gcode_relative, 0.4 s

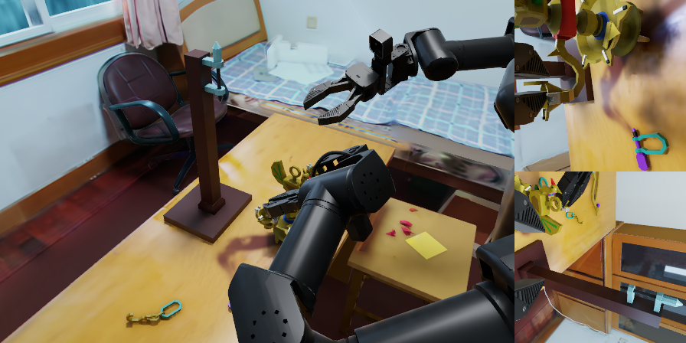R 484 -172 311, 49 79 -37, 87 -45 19, 58. L 460 57 187, 77 -5 -64, 10 99 5, 19. Camera 149 592 760, 43 -66 -61, -84 -55 0

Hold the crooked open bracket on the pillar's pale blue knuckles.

T2 G91 G1 X-37.9 Y2.8 Z29.8 A0.2 B0.0 C-0.1 S19.7
